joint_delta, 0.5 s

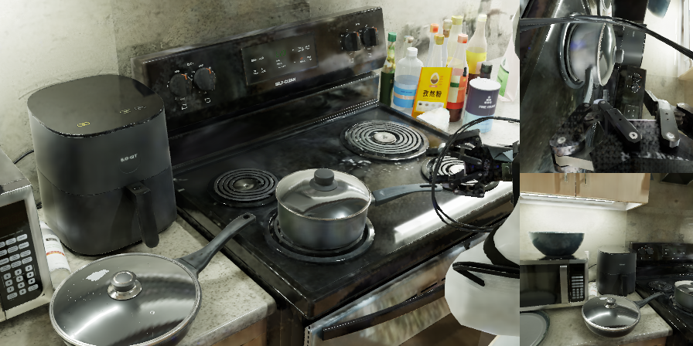R joints -55 4 -22 -140 74 93 -57, 337 -332 174, 89 40 -23, 18 15 97, 57. Camera -144 716 791, 58 -65 -50, -75 -67 0

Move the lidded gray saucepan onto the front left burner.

done
